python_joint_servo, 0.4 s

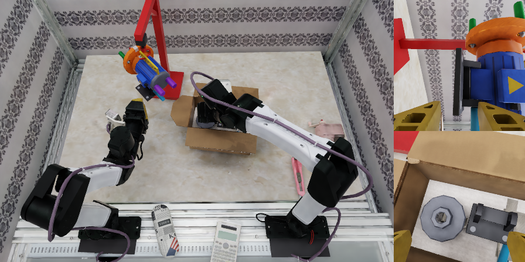R joints 45 94 82 -46 20 35, 332 -52 198, 60 11 -79, 9 -99 -6, 82. L joints -19 77 17 61 -14 -91, 361 201 200, 99 -14 1, -1 2 100, 29. Camera -169 3 956, 49 2 -87, 0 -100 -2
right.servo_j([0.784, 1.641, 1.437, -0.801, 0.349, 0.610])
right.gripper.move(0.082)
left.servo_j([-0.337, 1.348, 0.305, 1.056, -0.243, -1.595])
left.gripper.move(0.029)

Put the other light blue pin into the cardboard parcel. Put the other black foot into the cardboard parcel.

right.servo_j([0.928, 1.588, 1.272, -0.306, 0.432, 0.395])
right.gripper.move(0.071)
left.gripper.move(0.030)
